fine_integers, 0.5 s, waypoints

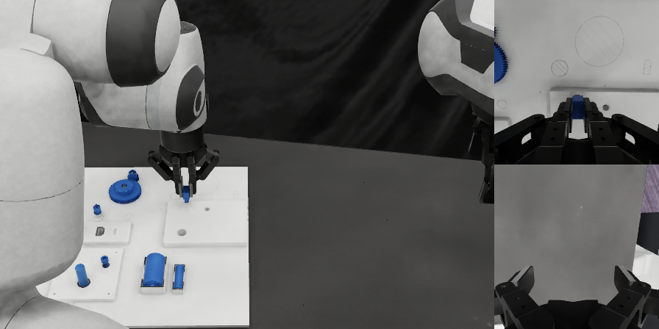R 335 -253 315, 2 -2 -100, -100 1 -2, 85. L 528 196 65, -4 0 -100, 13 -99 0, 12. Camera -340 -7 908, 74 8 -67, 10 -99 0
33519,-25326,31507,-22121,22237,-453,8496,52842,19629,6466,-31339,-1976,615,1157

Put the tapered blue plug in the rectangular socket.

33518,-25325,31508,-22122,22236,-453,8494,46298,30886,7079,-31488,-1882,483,0
